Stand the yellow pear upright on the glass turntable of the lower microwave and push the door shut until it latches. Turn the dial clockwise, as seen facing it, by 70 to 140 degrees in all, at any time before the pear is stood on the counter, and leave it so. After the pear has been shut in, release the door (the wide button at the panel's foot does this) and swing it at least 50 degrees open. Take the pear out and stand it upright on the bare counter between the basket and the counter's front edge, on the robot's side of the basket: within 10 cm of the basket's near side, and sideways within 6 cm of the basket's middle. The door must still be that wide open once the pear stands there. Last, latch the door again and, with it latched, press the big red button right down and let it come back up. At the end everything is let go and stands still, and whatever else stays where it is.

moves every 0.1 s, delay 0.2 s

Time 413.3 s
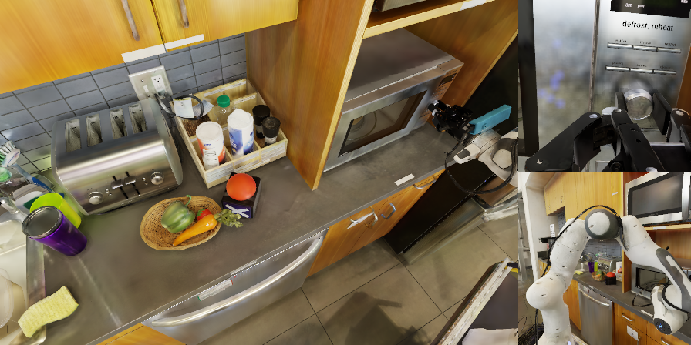C554 R649657439454500589589494546030e659562312

R501499503
R501499503
R501499503
R501499503501501500515
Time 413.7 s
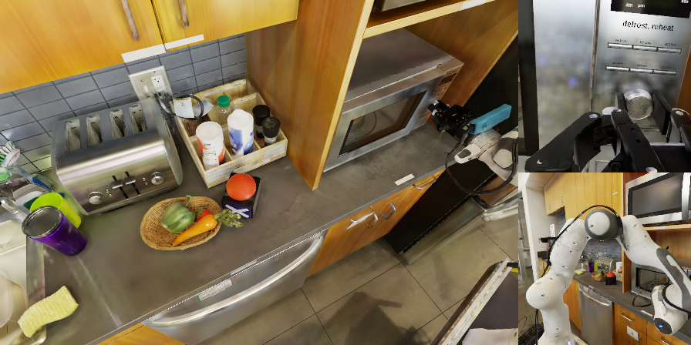C554 R649657439454500589588494546030e660562312

R501499503501501500515
R501499503501501500515
R500501501500500500509
R498505498
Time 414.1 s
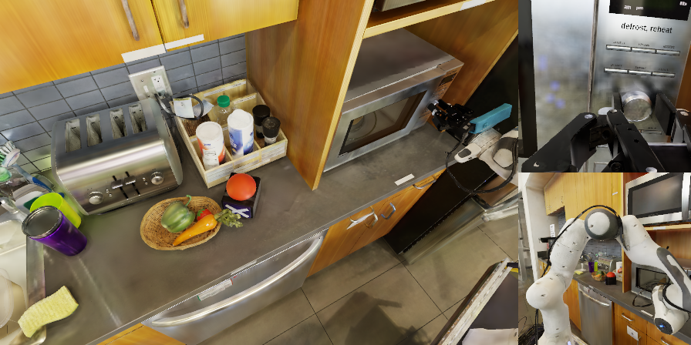C554 R649656440454500589588493546041e660562312

R497507497
R497506497
R498506497
R498505497
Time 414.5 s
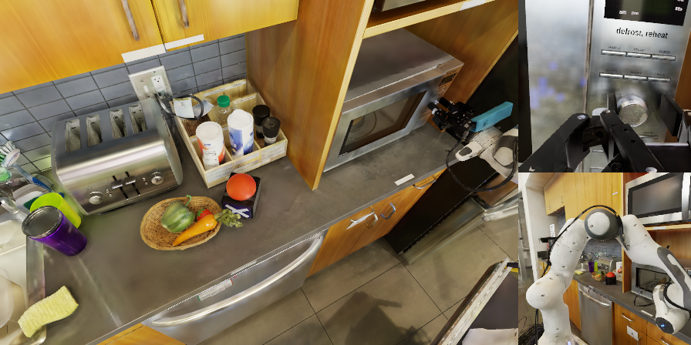C554 R650655440454500589589493546045e660562312

R499503498
hold
R505503486500500497500
R511506473499499494500
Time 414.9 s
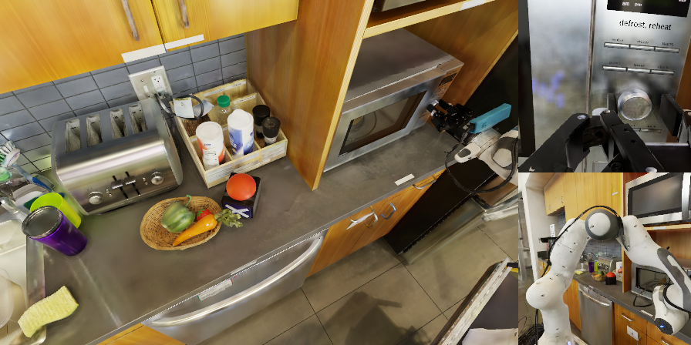C554 R649657440454501589589494546045e660562312

R514507468499499493500
R512511473499498487500
R507515480498497482500
R502521488497496478500
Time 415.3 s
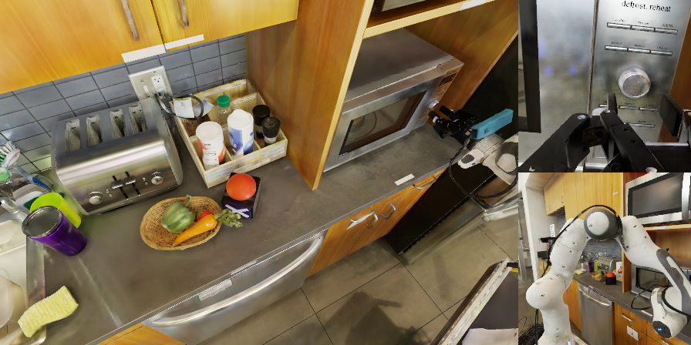C554 R652661435454505589588491547045e660562312

R499526492495496475500
R498528495495495474460
R498529498494495474460
R498529503494495474460
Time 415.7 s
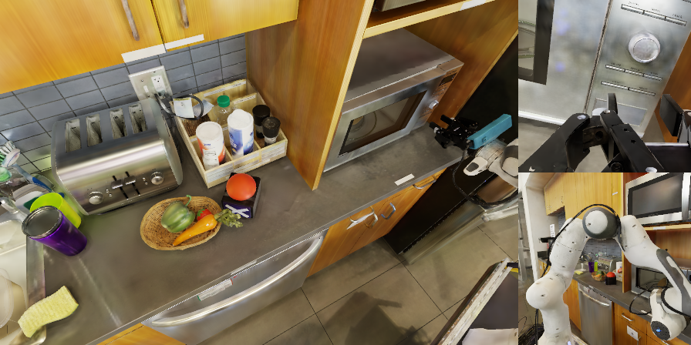C554 R654670431454517587584476549044e660561311

R498529507495495474467
R494523517497495480477
R491518525498496486486
R492513528499497492500
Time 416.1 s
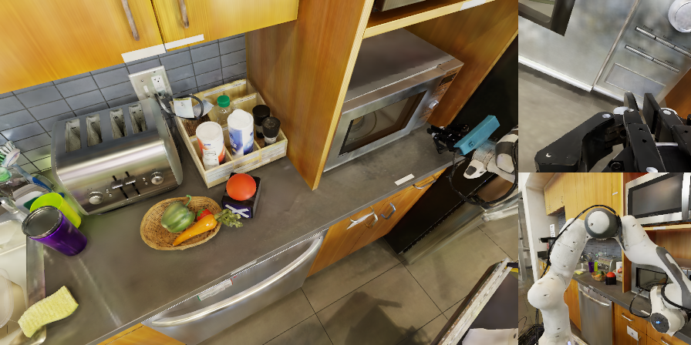C554 R653678430456533584574460554009e657562312

R494510528500499495500
R496507525500499496500
R497505524500500497500
R497503523
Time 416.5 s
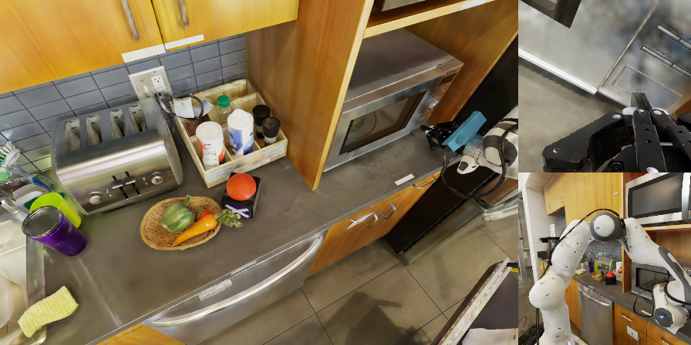C554 R649681435456537582569456557000e655564316

R495502523
R502494509
R508486495
R513479483
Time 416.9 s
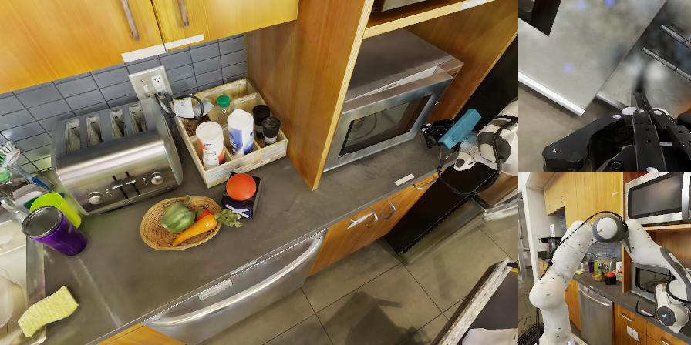C554 R648682438457538582568455557000e654566317

R513478482
R513466477501496494500
R513458473501492488500
R511454476500489483500
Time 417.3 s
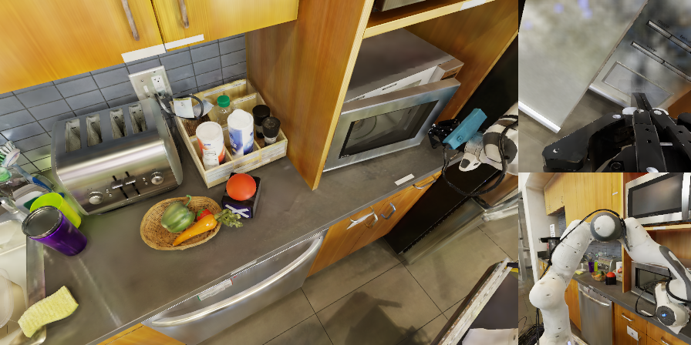C554 R652680436458539582568454557000e654563315

R510452480499488479500
R506454484499487478500
R504457486499487477500
R502460487498486477500
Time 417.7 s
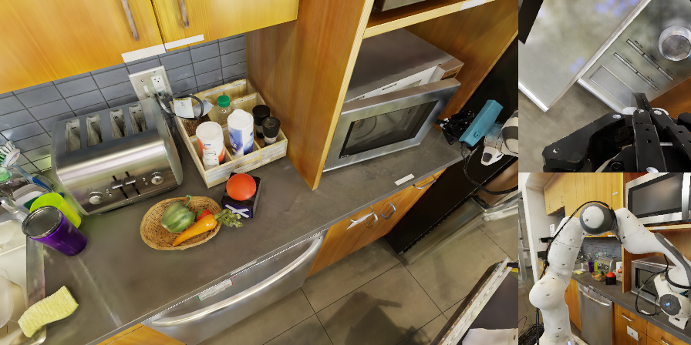C554 R656669432457545578553443563000e654557307

R501462487498486477500
R499462488498486478500
R499462489498485478500
R497462490498485479500
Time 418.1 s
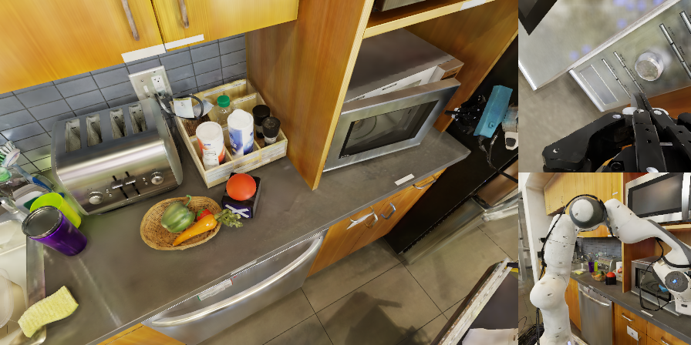C554 R658657430458556571527433569000e652551299

R496462491499484479500
R494462492499483480500
R493462493499483480500
R492462494498482481500
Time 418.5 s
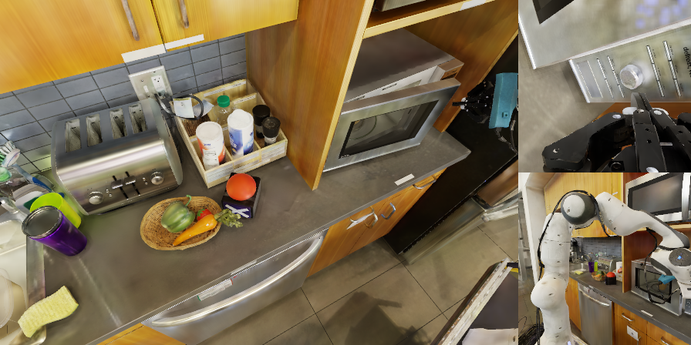C554 R657647428460566564500430572000e650548292

R491462496498482481500
R489464496498481482500
R488467496497480483500
R487472496497480484540
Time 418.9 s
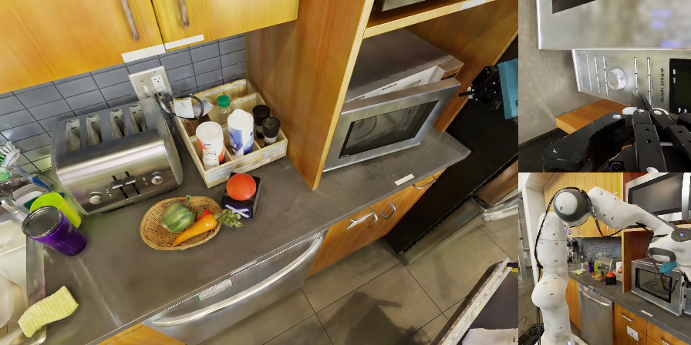C554 R656636427465575556472434570000e649545286

R487475496497479484540
R486481497496479484540
R485484498496479484540
R484488498496480485540
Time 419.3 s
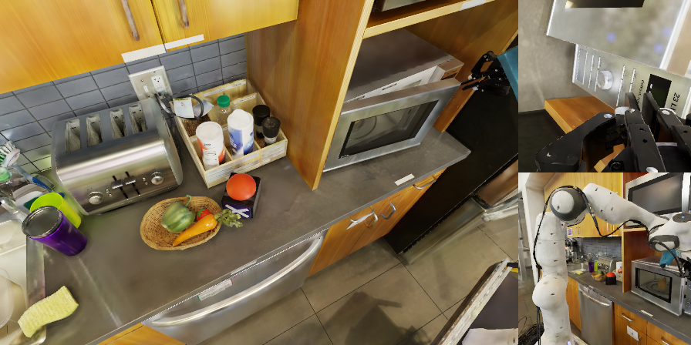C554 R653628426468580550450441563012e648544283

R485491499496481487540
R487494499497483489540
R493497500497487492538
R494498501497488492529
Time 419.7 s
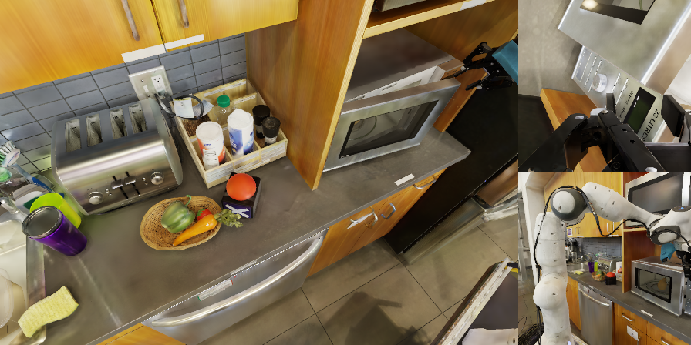C554 R648624425473587542429453552053e647544283

R494499501497487492520
R492498502497486491511
R491498503497486491500
R494499503498490494500
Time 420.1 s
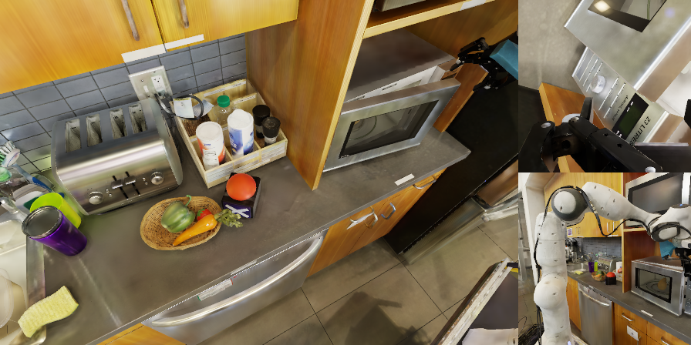C554 R646623424476589538421459545085e647544283

R497500503498493496500
R500501502498495498500
R501501501498495498500
R500501501498496498500
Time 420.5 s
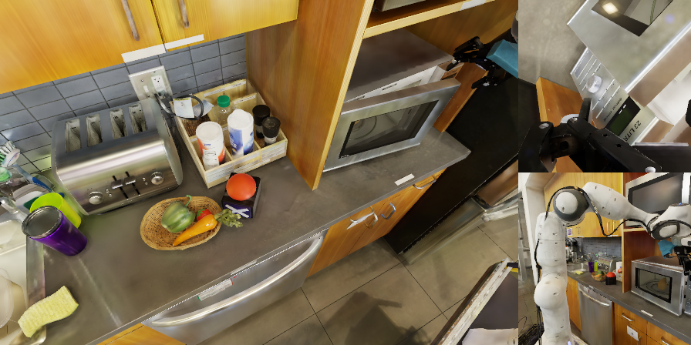C554 R644622425478590537416463540086e646544284

R500501501498496499500
R501500501498497499500
hold
hold
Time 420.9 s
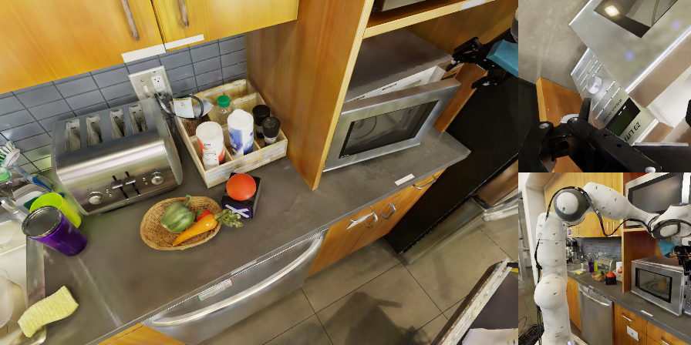C554 R643623425478591535415465538086e646545285

hold
hold
hold
hold
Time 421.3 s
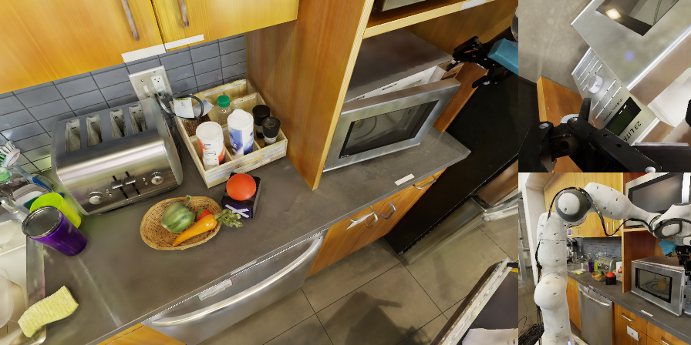C554 R644623425478591534414465537086e646545286

hold
R498511503
R497523506
R496533509
R495539512
R499535502502499499500
R502528490502498499500
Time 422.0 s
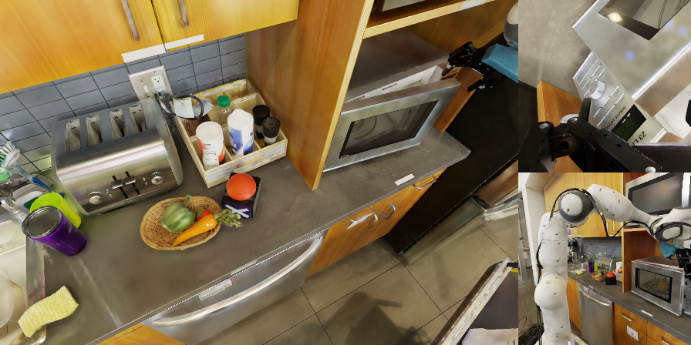C554 R643628426478592532413467537086e646546288

R507515474501497498500
R511503462501496498500
R513496452500494497500
R513494445500492496500
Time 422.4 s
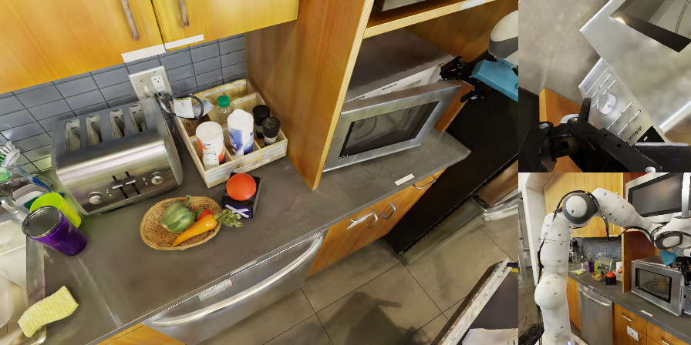C554 R644637425480593530411470535086e646547290

R510494439499489495500
R507494436498487494500
R504495442498488495500
R500496442498487495500
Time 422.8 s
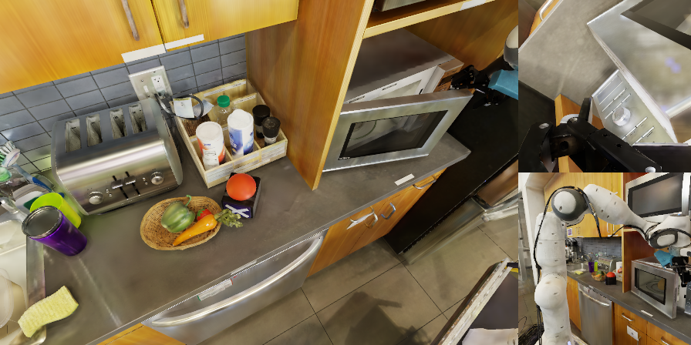C554 R648636414482594527407474527086e647544282

R497497441498485494500
R497498445498485494500
R492498444499484495500
R487498443499483495500
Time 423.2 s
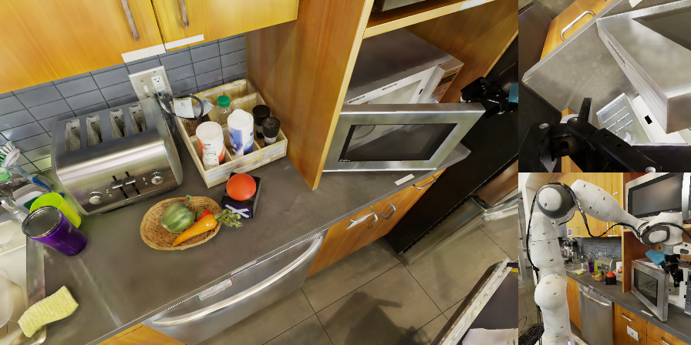C554 R650635400484596521403481514086e647542271

R485498447500484496500
R480498447501483496500
R477499447501482496500
R475499447501483496500
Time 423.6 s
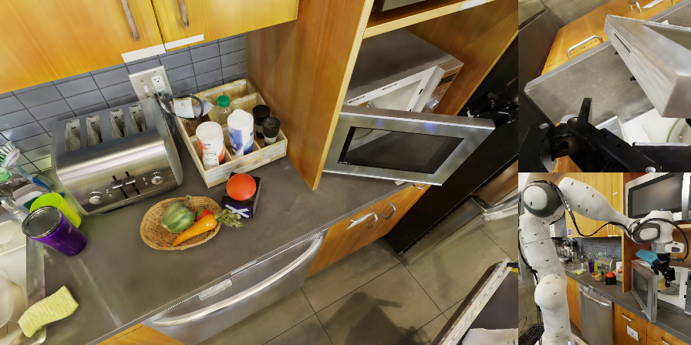C554 R648634387485598517401486498086e648541261

R472500448502483497500
R469500449503483498500
R468500449504483498500
R477501460503488498500
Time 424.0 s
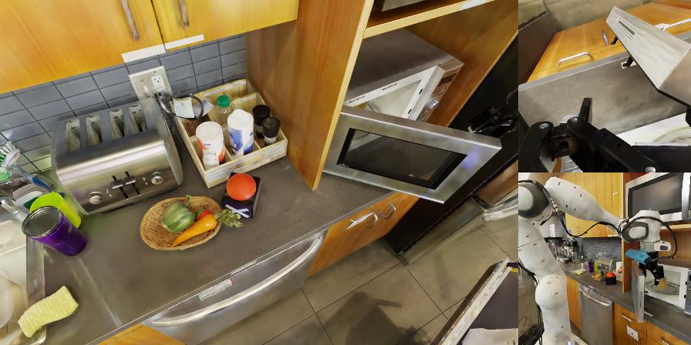C554 R642633375486598514403489480086e648541250

R475501461504489499500
R473502462504489499500
R468503459504488499500
R475503466503491500500
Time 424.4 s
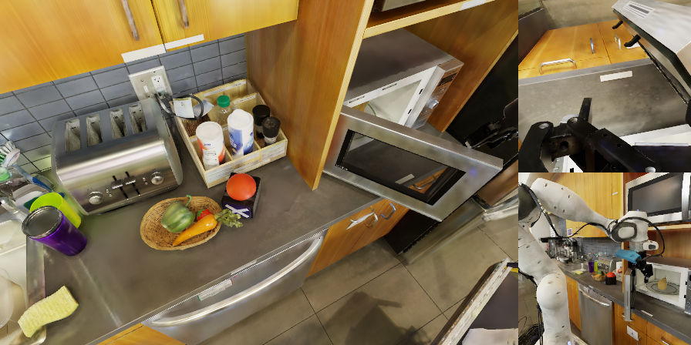C554 R634633364485598514406490467086e650543239

R471503468504490502500
R467503470506488504500
R469503474505489504500
R477504496506491508500
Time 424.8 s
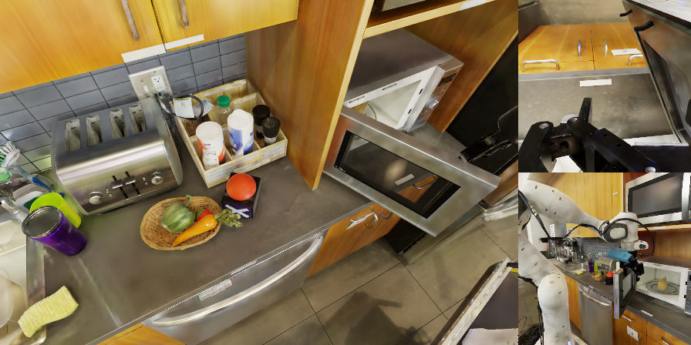C554 R626633356484598514410491457086e652546231

R488505518507493511500
R496507536508494514500
R499509532506497511500
R498510538506497511500
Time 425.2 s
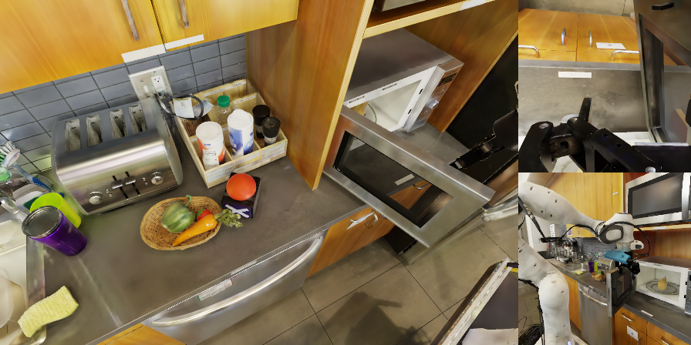C554 R621633355476596516416488447086e655547229

R494508544507496511500
R493507551509495513500
R495506541507497509500
R495509543508497509500
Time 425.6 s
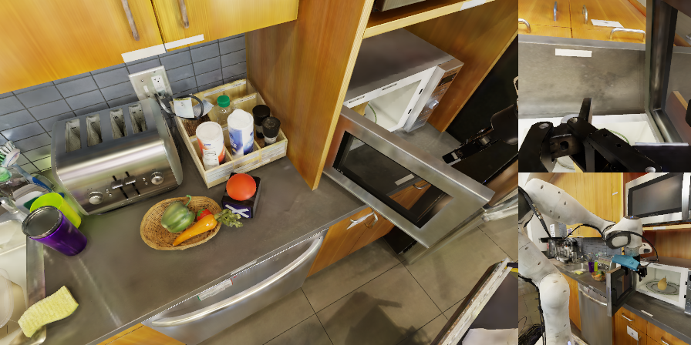C554 R620635364464591519421481442086e657544238

R493510546510496509500
R492511551512495510500
R495510540509497507500
R495512541510498506500
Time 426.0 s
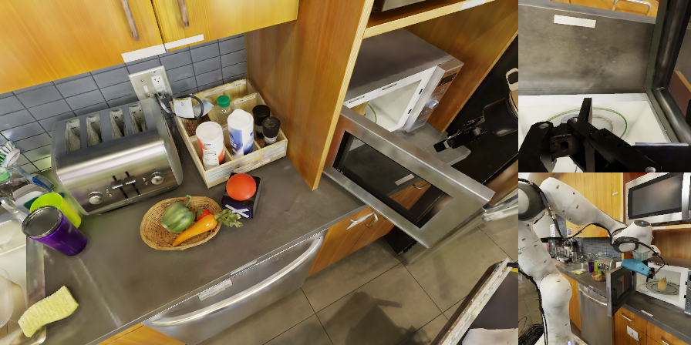C554 R618637375454586523426477436086e658542249

R493513544513497507500
R492514547515497508500
R492519549516498507500
R492522551516499506500
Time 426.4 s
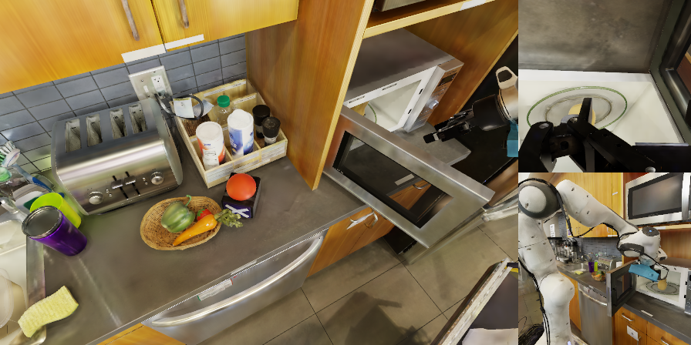C554 R615639386445578528432477430086e656541260

R493522546515500505500
R491526545515501504500
R489528543515502504500
R489527537514503504500
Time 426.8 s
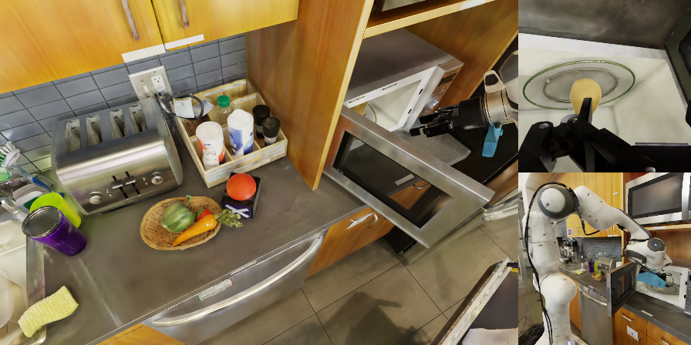C554 R611644398436568537437481425086e649542273

R487530535514504504500
R487531532514505504500
R487531529513506503500
R493525520508505501500
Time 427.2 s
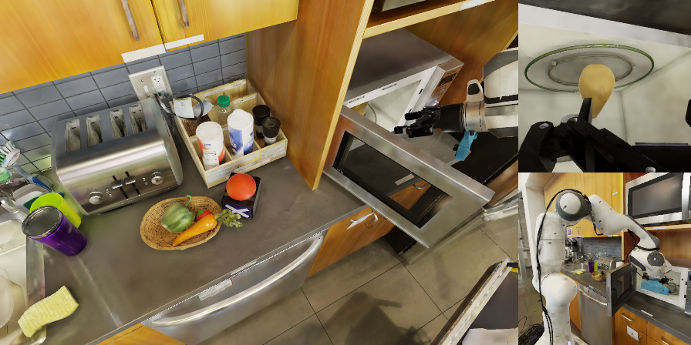C554 R605651408432557547437489423086e641545284

R494523516507506501500
R495519514507506501500
R495518511506506502500
R496519509505506501500
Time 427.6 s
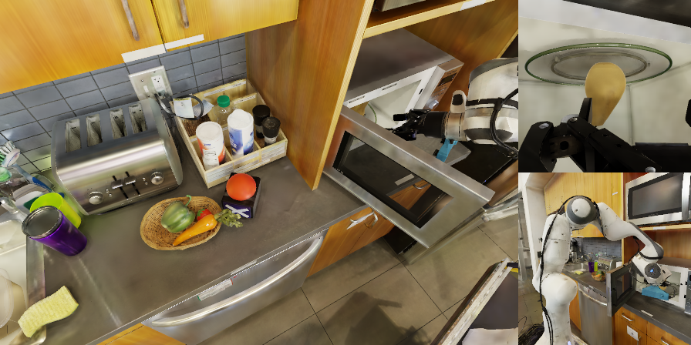C554 R600657414432549554435495424086e634548292

R498518507504505501500e486508512
R499516506503505501500
R501515505503505500500
R502514505502505500500
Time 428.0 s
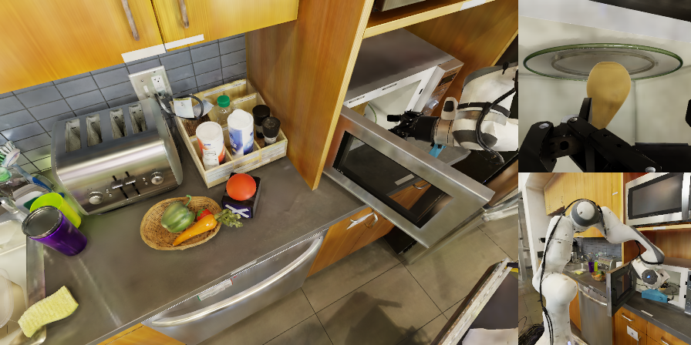C554 R597660417432544559434498425086e631550295

R503514504502505500500
R504513503502505500500
R506511502501505500500
R507510500500504500500
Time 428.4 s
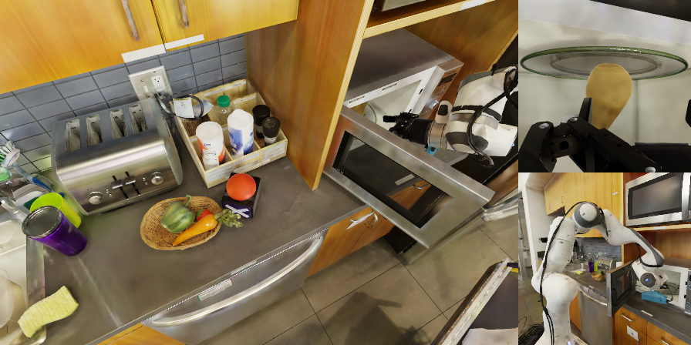C554 R595662419432541561433499426086e628552297

R507508499499504500500
R508507499499504500500
R508507499499504500500
R507507498499503499500
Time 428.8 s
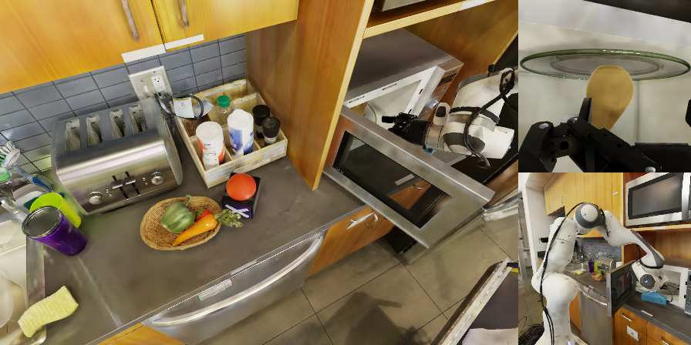C554 R594663419433540562432500426086e627553298

R506506497
R504504497
R503502497
R502500497
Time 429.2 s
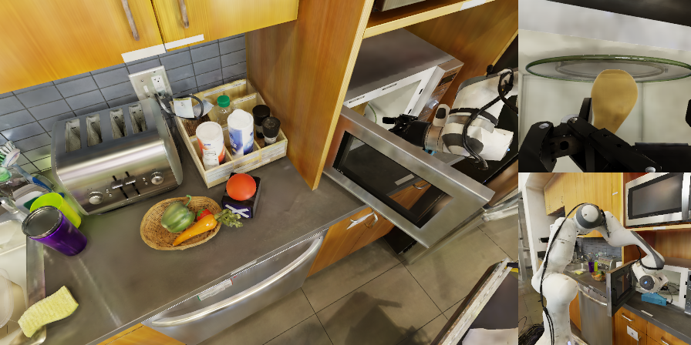C554 R595664420434540563431500428086e626553298

R501499498
R500498498
R499498499
R499497499
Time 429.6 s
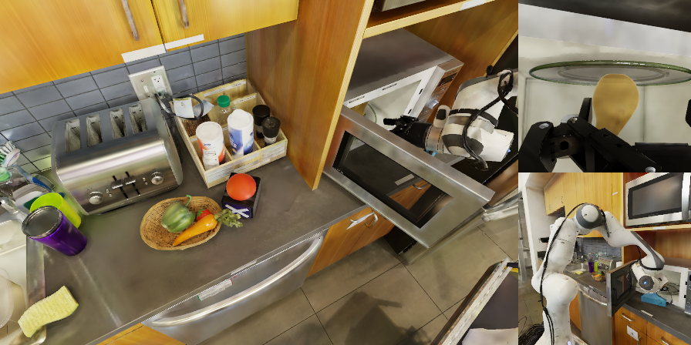C554 R596665419435541564430500428086e626553299

R499497499
R499497499
R499498499
R500499499
R500499499
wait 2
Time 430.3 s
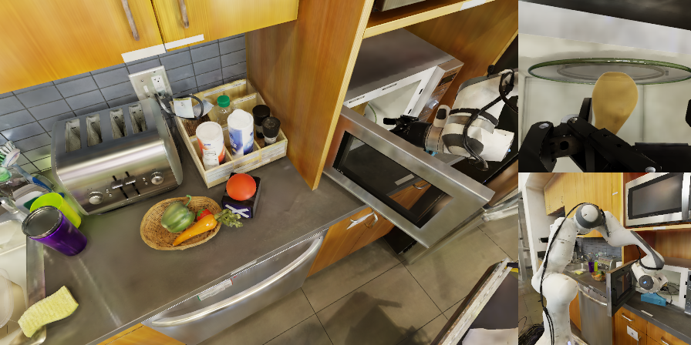C554 R596665419435541564430500428086e627553298

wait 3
R493505512500505501500
R486510525501510501500
R484511527501510501500
R480514533501509499500
